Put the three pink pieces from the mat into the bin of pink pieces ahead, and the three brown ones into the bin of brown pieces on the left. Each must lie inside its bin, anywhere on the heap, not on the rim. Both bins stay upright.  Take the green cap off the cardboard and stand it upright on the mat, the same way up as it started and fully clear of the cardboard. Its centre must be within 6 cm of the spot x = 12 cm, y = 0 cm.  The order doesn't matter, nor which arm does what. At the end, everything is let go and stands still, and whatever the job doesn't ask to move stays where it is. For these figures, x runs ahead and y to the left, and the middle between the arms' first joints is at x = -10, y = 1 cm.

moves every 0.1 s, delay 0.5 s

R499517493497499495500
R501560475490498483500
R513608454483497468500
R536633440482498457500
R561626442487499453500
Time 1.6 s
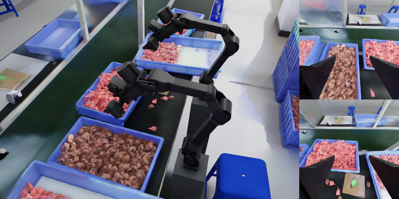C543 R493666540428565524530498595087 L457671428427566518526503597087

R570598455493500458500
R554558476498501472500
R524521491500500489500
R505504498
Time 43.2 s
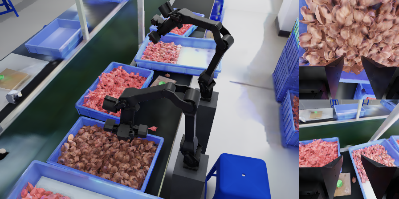C543 R501674569442571539552496585046 L470718423492600494401493513043

hold
hold
hold
R498501498
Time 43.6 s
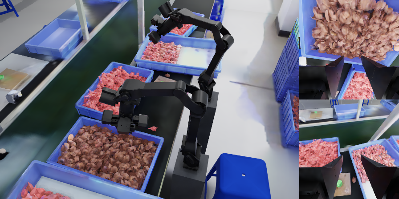C543 R501674569442571539552496585046 L470705424489599507401489507043

R493505492498498500500
R484512482496496499500
R477519472494495497500
R471524461493494496500
R469528452492493496500
R469533442492491495500
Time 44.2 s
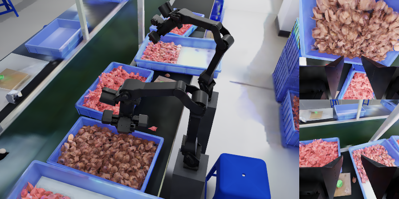C543 R501674568441571538551496586046 L470705424489599507401489507043

R471536433492490494500
R476537425493490492500
R483539419493490491500
R492540415494490491500
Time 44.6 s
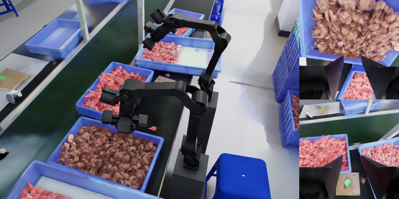C543 R489683553442577526543502590046 L470705423489599507401489507043

R501541413496490491500
R510541414498490491500
R518539418499490492500
R526538424500491492500
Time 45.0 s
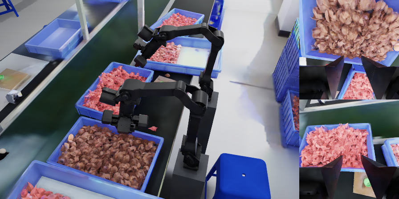C543 R479697524447584510531508595046 L470705423489599507401489507043

R531535431502491493500
R534532440503492494500
R535527449502493496500
R532523459502494497500
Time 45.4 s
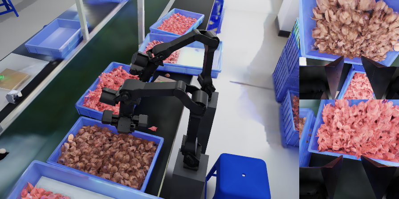C543 R482713489457590500518509598046 L470705423489599507401489507043

R528519469502495498500
R521514478502496498500
R513508488
R505503496
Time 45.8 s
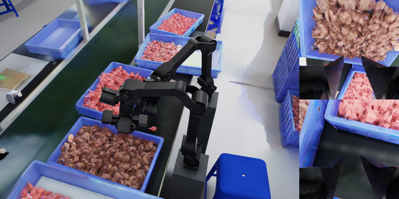C543 R493724466464593498508505600046 L470705423489599507401489507043

hold
hold
hold
hold
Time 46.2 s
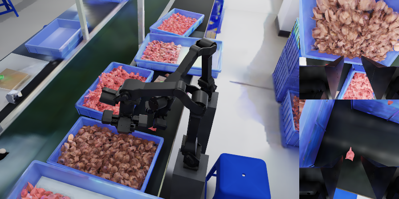C543 R503731454467594498501502600046 L470705423489599507401489507043

R500503500500500500510
R499504500500500500510
R499504500
R499505500
R499505500
R499505500
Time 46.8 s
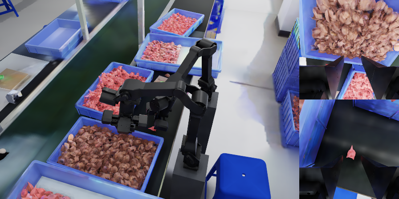C543 R504732454467594498501502600048 L470705423489599507401489507043

R499505500
R499505500
R499505501
R500505500
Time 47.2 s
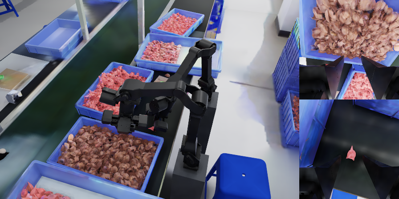C543 R503734454467594498502502600055 L470705423489599507401489507043

R499505500
R499504499
R499504499
R499504500
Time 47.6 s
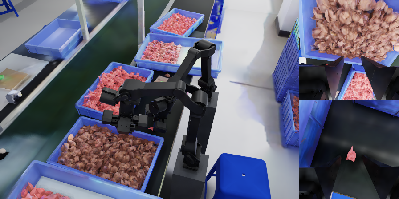C543 R502735454467594498502502600055 L470705423489599507401489507043

R499505501
R499505500
R500500500
R500500500
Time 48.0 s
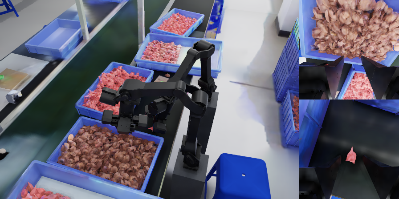C543 R502737454467594499502502600055 L470705423489599507401489507043

R499500500
R501499500
hold
hold
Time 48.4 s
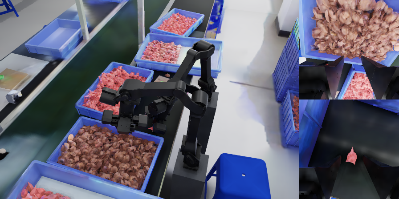C543 R502737454467594498502503600055 L470705423489599507401489507043

hold
R500500500500500501460
R500500500500500500460
R500500500500500500460
R499499499499500500479
R500500501500500500481
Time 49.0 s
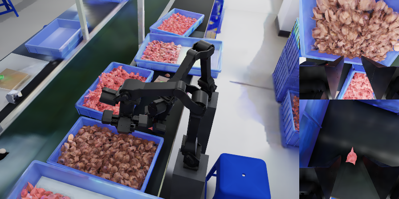C543 R502737454467594498502502600055 L470705423489599507401489507043

R499499500500500501481
R501500500500500500481
R500476500
R500453500
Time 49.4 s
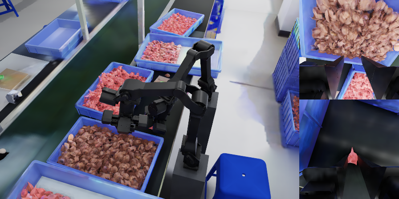C543 R502737454467594498502502600021 L470705423489599507401489507043

R491445514498506501490
R484451528496513502490
R488473521497510501490
R496491506499504500490
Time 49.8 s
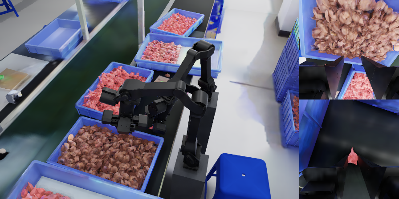C543 R501735454466594498502503600021 L470705423489599507401489507043

hold
hold
hold
hold
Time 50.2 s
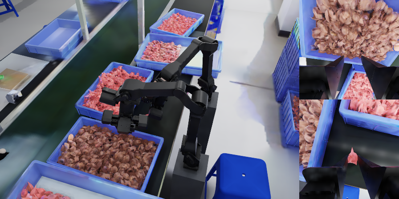C543 R498717460465594499512505599021 L470705423489599507401489507043

R495499505498504501490
R479498519495514502490
R461496539491528504490
R449495558488540505490
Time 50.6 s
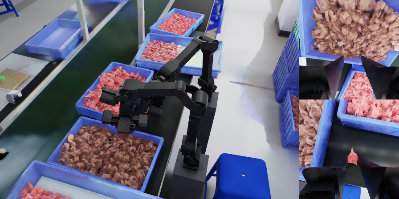C543 R497716461465594499513506599021 L470705423489599507401489507043

R446494574486546507490
R451494582486546509490
R461495582487543509490
R473495568490534508490
R485496544493522505490
